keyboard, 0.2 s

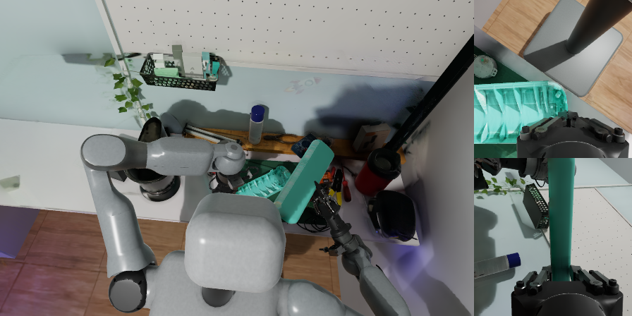R 287 861 473, -51 -45 73, 37 -88 -29, 29. L -25 1004 453, -4 99 -13, -87 -10 -49, 2. Camera 1119, 2 83 56, 100 -2 0

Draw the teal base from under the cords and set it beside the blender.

R> x29 L> a2 f1 w9 i5 e6 l1 x2
